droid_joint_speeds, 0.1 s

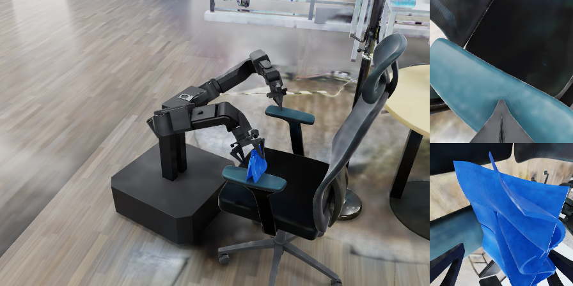R joints -130 38 112 -58 -50 70 47, 693 -346 291, 62 -20 -76, 78 10 61, 89. L joints 126 -55 -103 106 100 -1 -63, 570 194 229, 53 -34 -77, -74 -63 -23, 0. Torso joints 300. Base. Camera 1232 -1457 1208, -45 69 -56, 84 54 0

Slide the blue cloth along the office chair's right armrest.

[-0.11, 0.09, 0.05, -0.17, -0.17, -0.03, 0.16, 0.10, 0.00, 0.00, 0.00, 0.00, 0.00, 0.00, 0.00, 1.00, 0.000, 0.000, 0.000, 0.00]
